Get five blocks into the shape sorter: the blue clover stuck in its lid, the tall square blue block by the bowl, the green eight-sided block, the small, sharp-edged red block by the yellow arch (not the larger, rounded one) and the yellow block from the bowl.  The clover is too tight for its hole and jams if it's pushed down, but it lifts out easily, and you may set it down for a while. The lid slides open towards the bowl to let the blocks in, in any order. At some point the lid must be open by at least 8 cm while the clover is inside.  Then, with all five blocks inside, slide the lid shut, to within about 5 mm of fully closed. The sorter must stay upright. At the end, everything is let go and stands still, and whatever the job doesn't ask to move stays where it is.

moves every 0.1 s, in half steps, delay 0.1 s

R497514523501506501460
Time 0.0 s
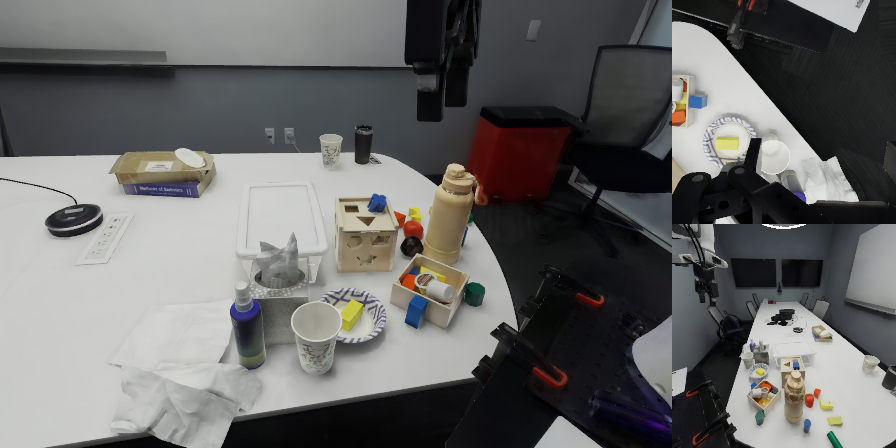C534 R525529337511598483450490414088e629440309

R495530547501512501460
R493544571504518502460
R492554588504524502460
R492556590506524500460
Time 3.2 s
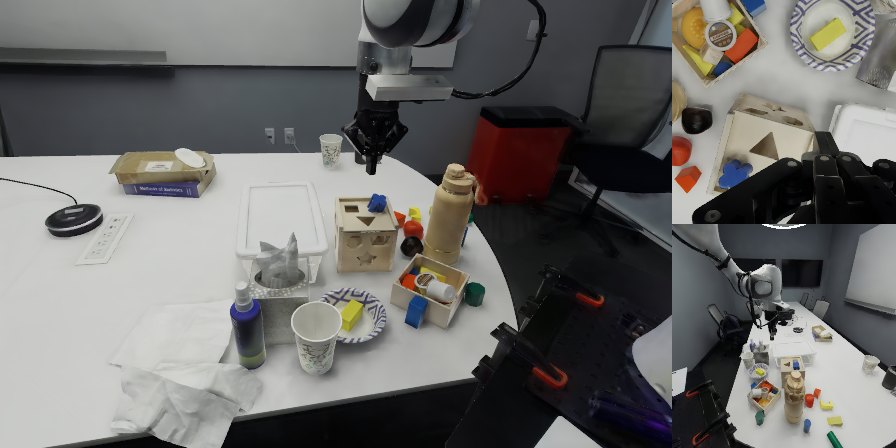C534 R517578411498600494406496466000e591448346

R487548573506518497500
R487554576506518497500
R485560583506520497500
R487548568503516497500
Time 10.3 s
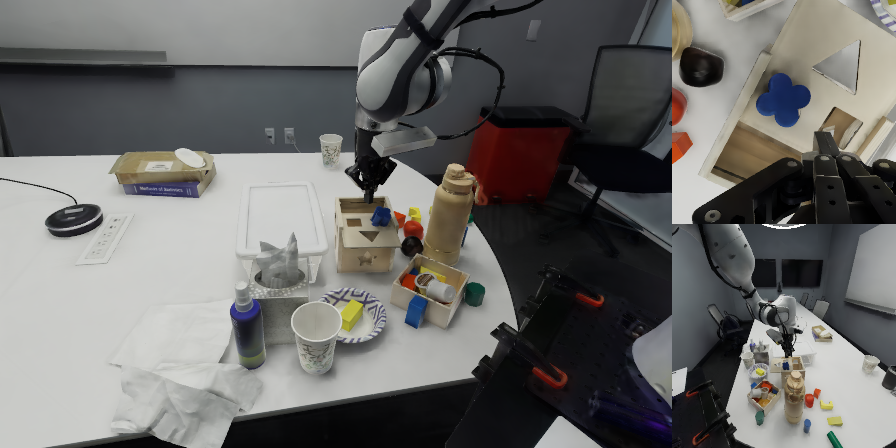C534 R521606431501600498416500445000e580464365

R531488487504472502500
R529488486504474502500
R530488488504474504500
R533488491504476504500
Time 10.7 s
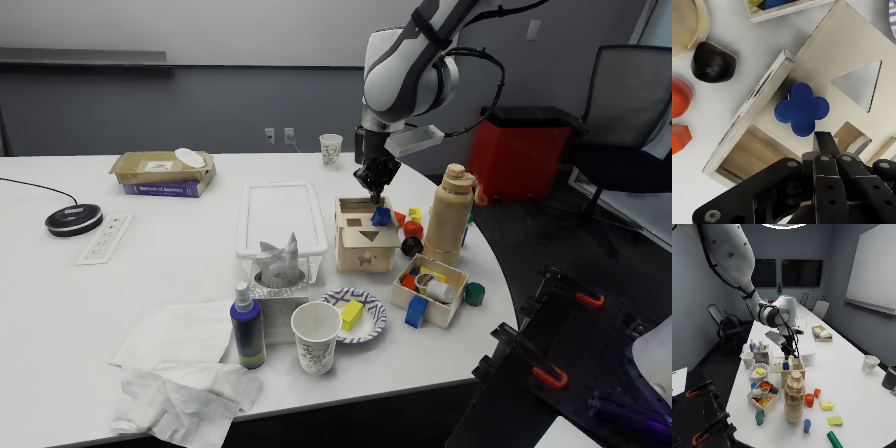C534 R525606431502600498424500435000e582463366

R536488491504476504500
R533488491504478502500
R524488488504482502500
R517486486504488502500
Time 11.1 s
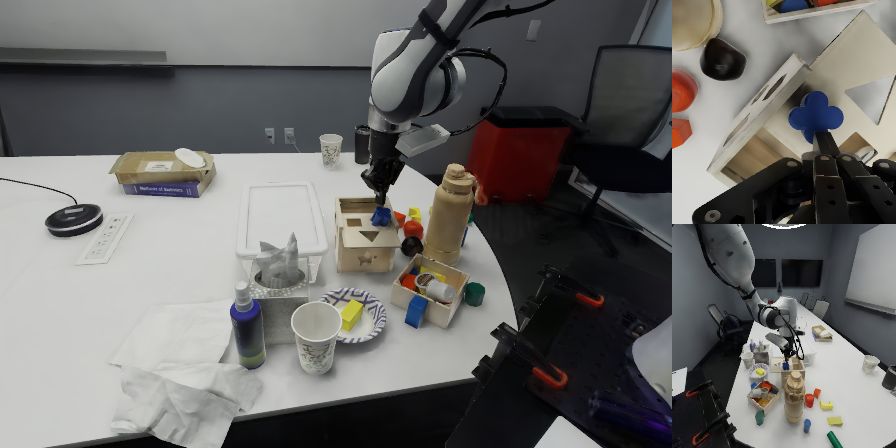C534 R528606431501600498430499429000e584463366

R513486488504492504500
R513486488504494504500
R514486489504494504500
R513488488503494503500
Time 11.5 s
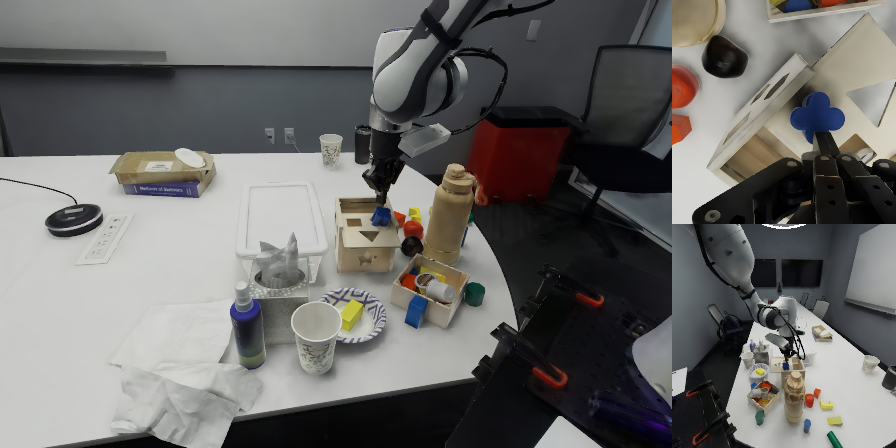C534 R528606431501600498431499427000e584462366

R512492489
R506496492
R502500496
hold
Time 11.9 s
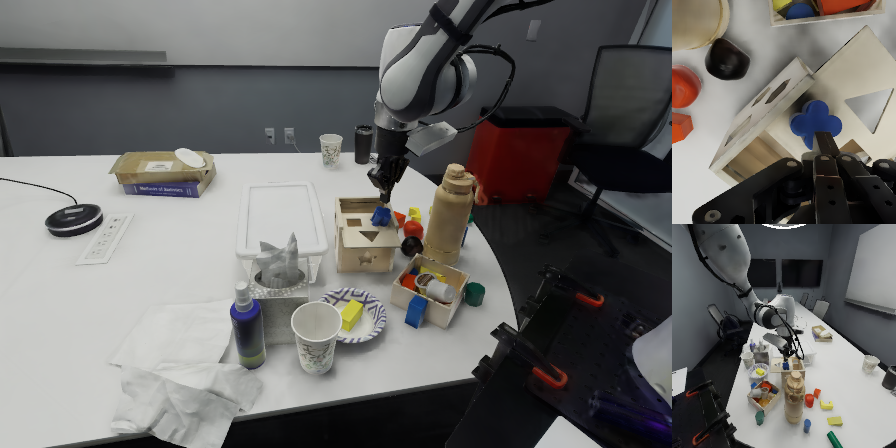C534 R530604429500600500433500425000e586460364

R497504503
R498504504
R498504504
R498504504
R497504503
R497504503
R497504503
R497504503
R497512503500500500540
R499520501500500500540
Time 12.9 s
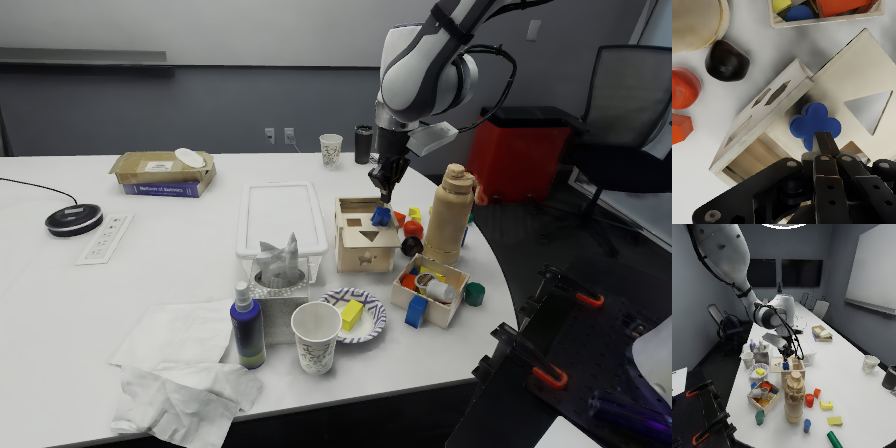C534 R530604429500600500433500425002e586460364

R499524501500500500540
R499526501500500500540
R499522501501500499540
R498516504501500499536
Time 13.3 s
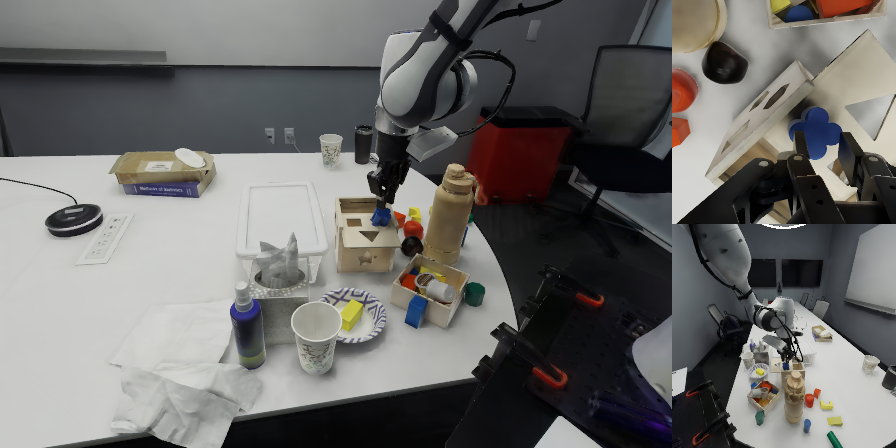C534 R530607429499600500433499425033e585461365

R498520504501500499528
R497524506501500499519
R497526506501500499510
R497528506
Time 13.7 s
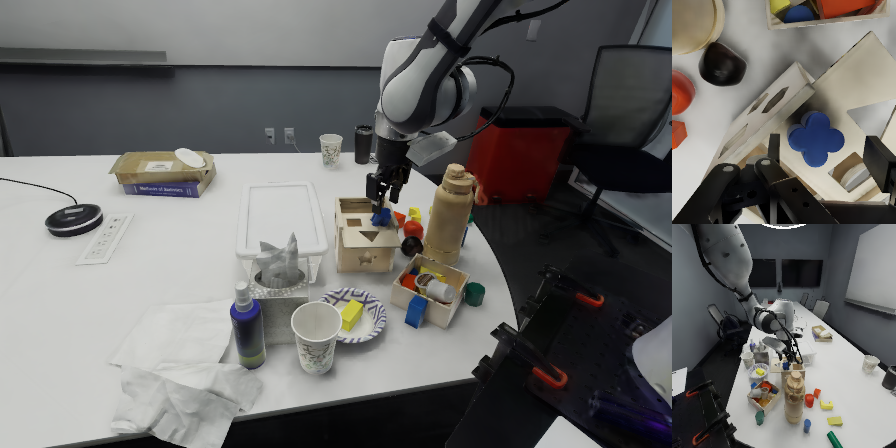C534 R530609428499600500434499425064e585462366

R497526508
R497524508
R496524510
R498524510
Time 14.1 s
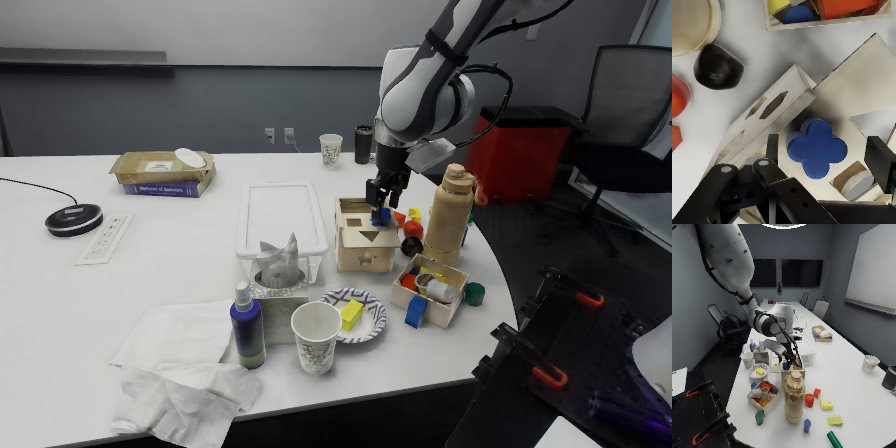C534 R530612428499600499434499425065e584464368

R498518510
R498514510
R498508510
R498504510
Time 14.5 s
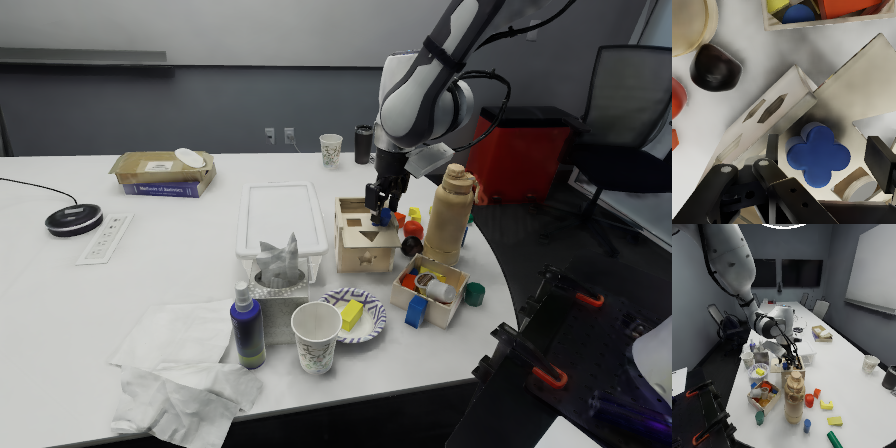C534 R530615428499600499434499425065e583465369

R498504510
R498504510
R500504508
R498504504
hold
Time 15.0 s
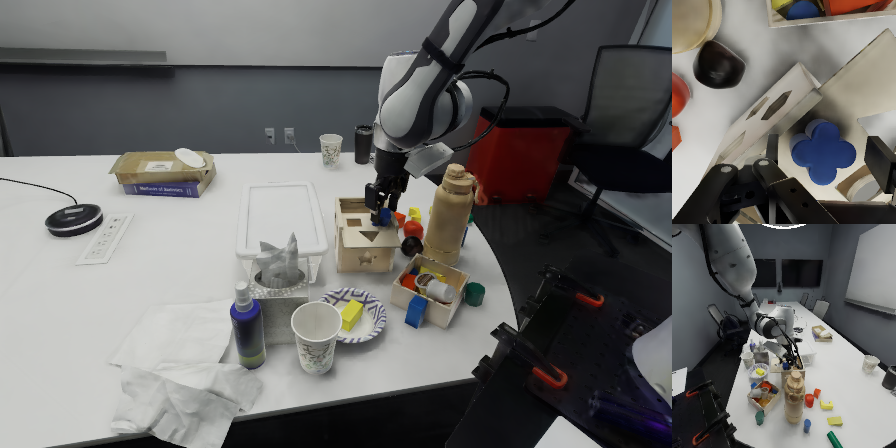C534 R530615429499600500434500425065e583466369

hold
hold
hold
hold
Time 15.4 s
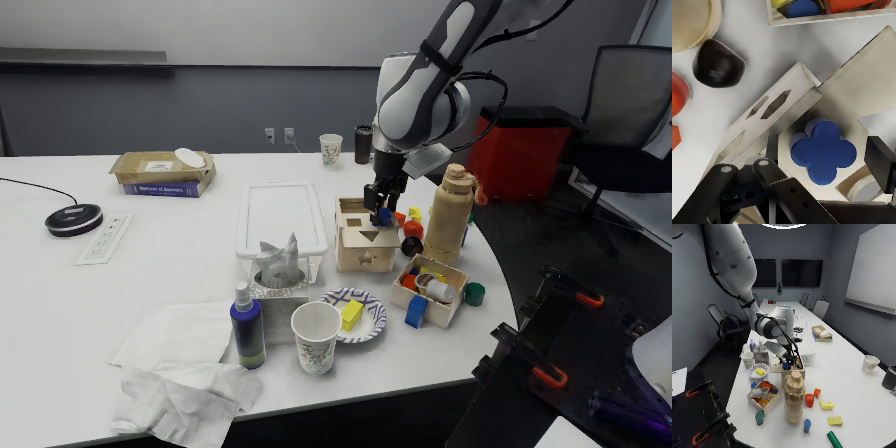C534 R530616429500600500434500425065e582466369

hold
R503498500499500499460
R501498499499500499460
R501498499499500499460
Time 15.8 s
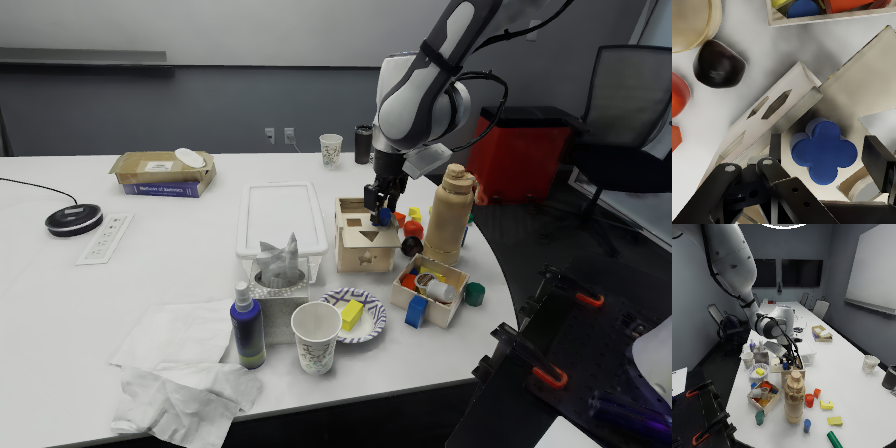C534 R530616429500600500434500425057e582466369

R501498499499500499460
R501498499497500500460
R501498499497500500460
R501498499497500500460
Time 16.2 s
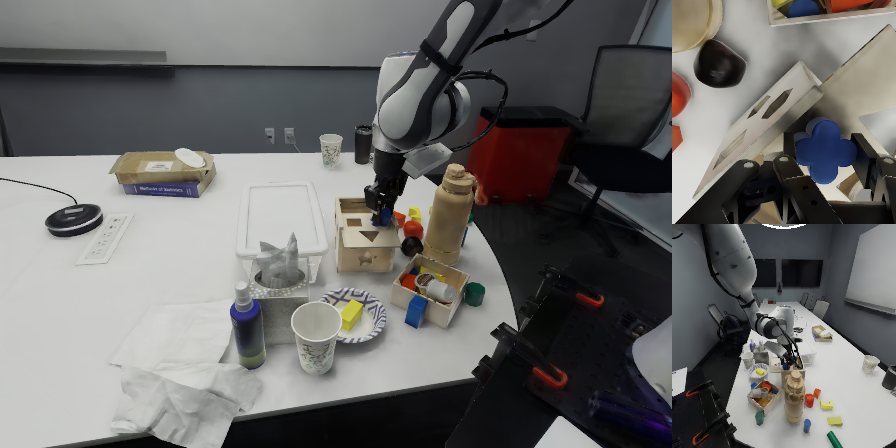C534 R530615429500600500434500425044e582466369

hold
hold
hold
hold
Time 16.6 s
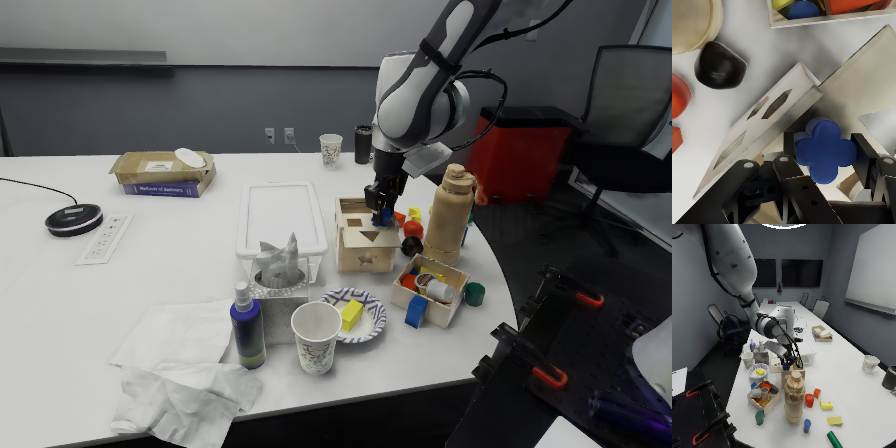C534 R530615429501600500433500425044e582466369

R499494499497500497490
R499488499493500493490
R497480500489500488490
R496474501486500486490
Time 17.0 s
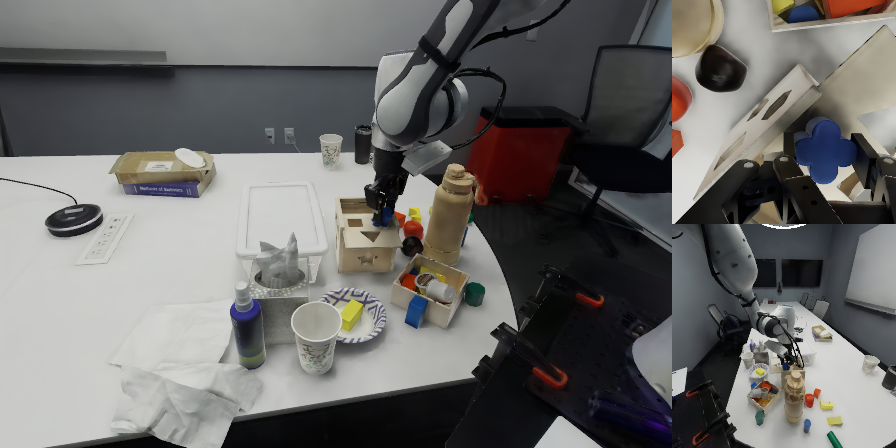C534 R530615429503600497433500425044e582466369

R494468500485500484490
R492466500486500483490
R489460500490500487490
R487458501496500493490
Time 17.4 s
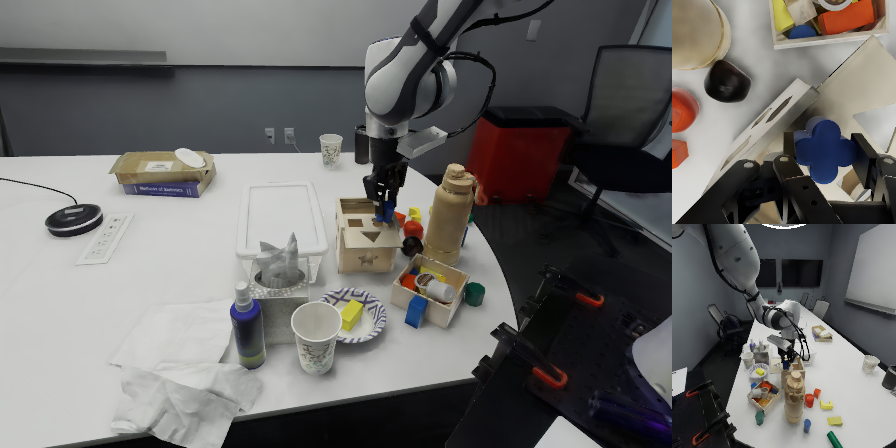C534 R531610429510599490433499426044e582466369

R484470512
R484482521
R476490539
R473498550
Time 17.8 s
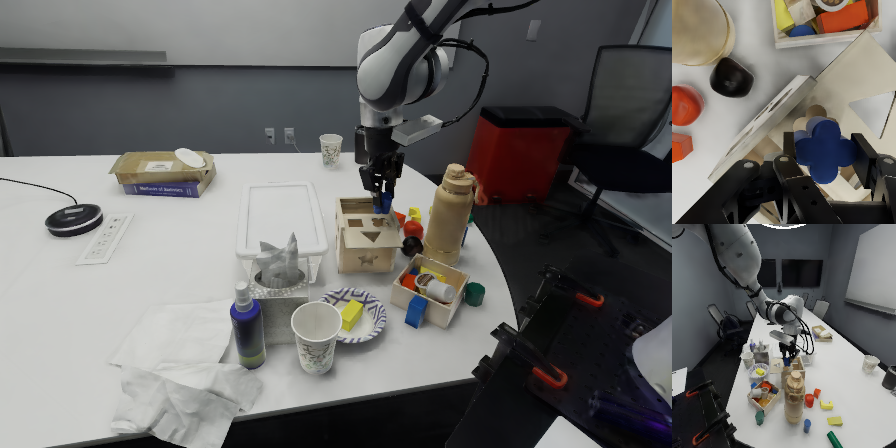C534 R529605432513598488433500425044e582466369

R472506555
R475516552
R478522546
R481522541
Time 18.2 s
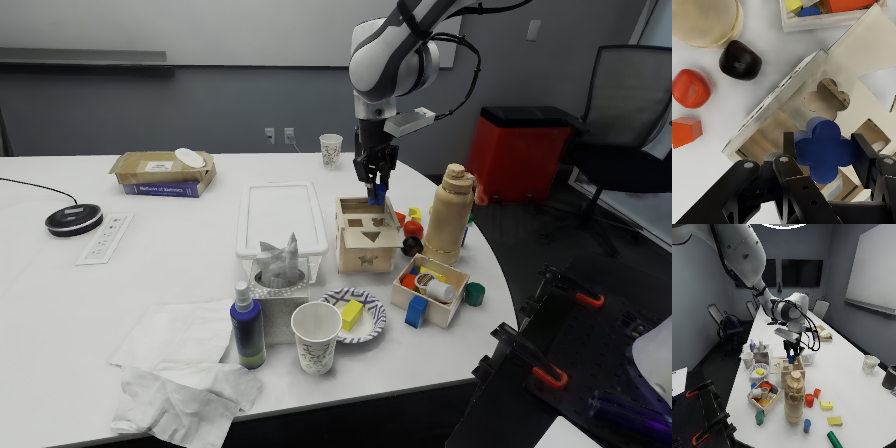C534 R527604437513598488432500426044e581469371

R484520535
R485518531
R487514527
R488514525
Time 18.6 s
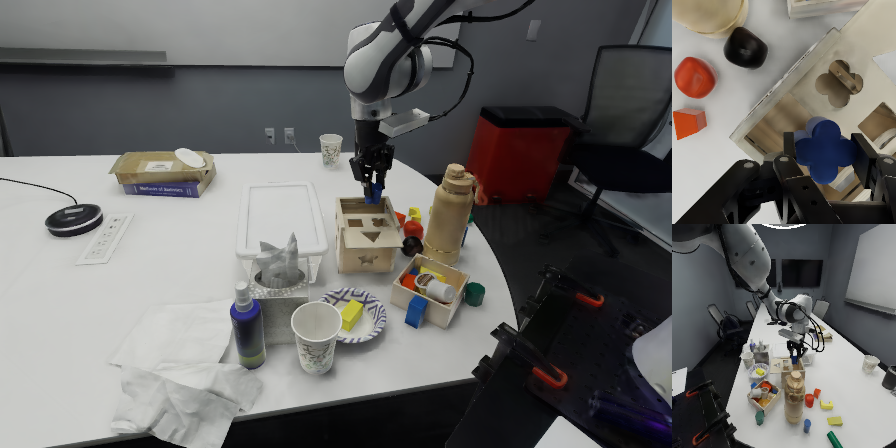C534 R525606442513598488432500427044e579473374

R488514525
R488512520
R491510514
R493510510
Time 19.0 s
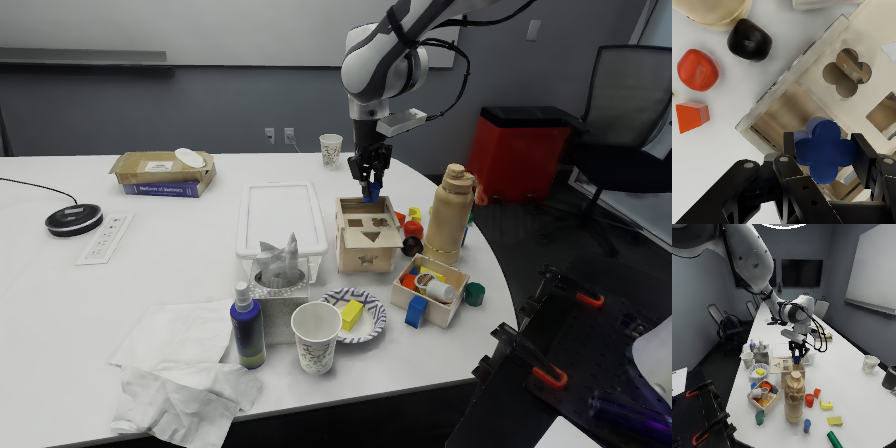C534 R524607445513598488432500427044e578475375

R494508506
R494506506
R496506504
R496506504
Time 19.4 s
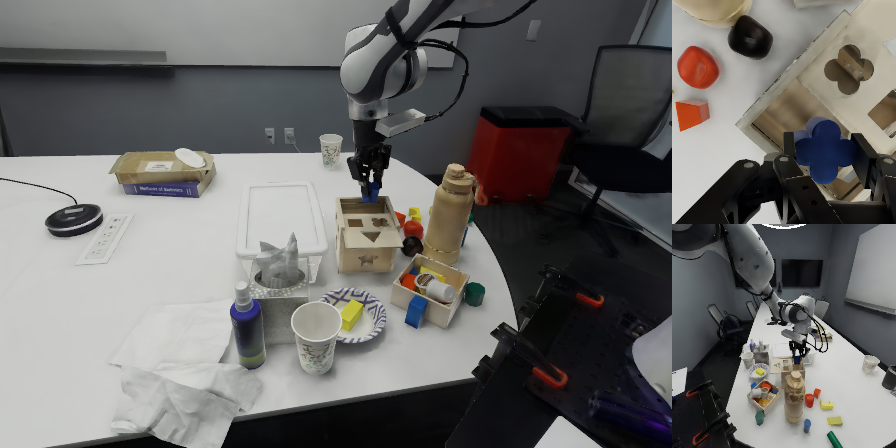C534 R524607446513598488432500426044e578476376

R496506501
R496504501
R496502498
hold
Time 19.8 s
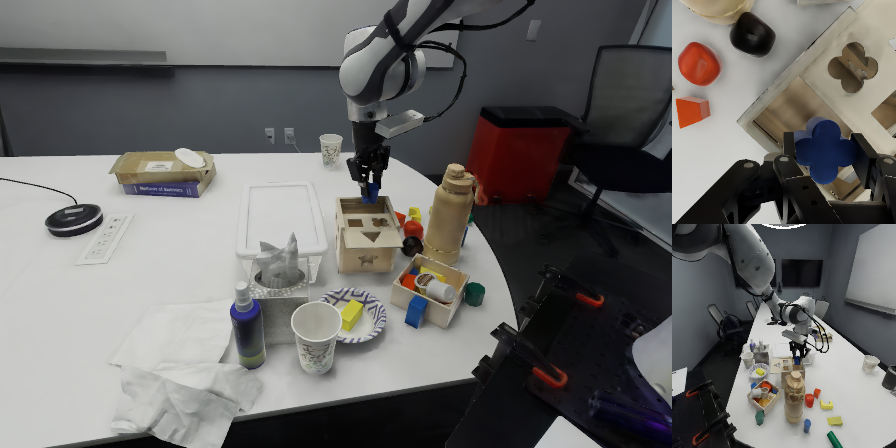C534 R524608446513598488433500426044e578477376

hold
hold
hold
hold
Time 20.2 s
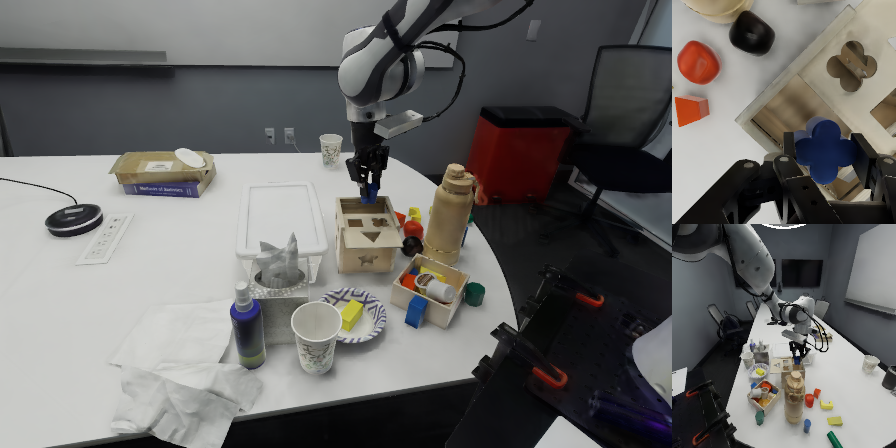C534 R523608446514598489433500425044e577477376

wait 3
R501512499
R501528499
R503552497
R504572499
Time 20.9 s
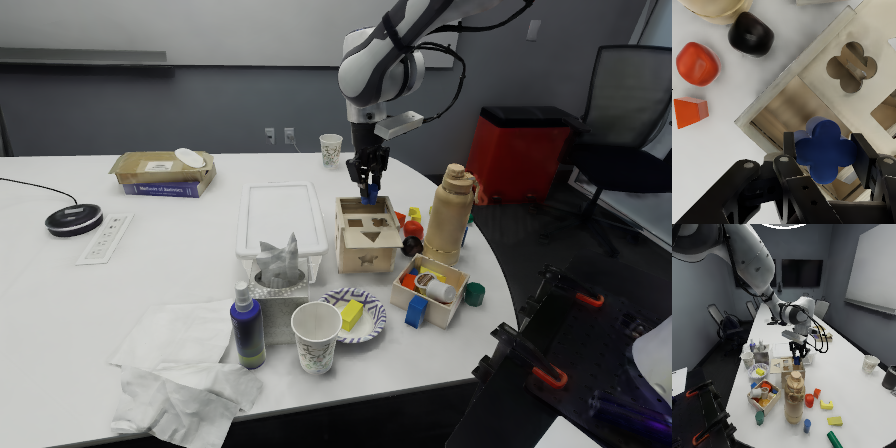C534 R524609446514598488433500426044e577478376

R500562503
R497542506
R496522493
R495508480
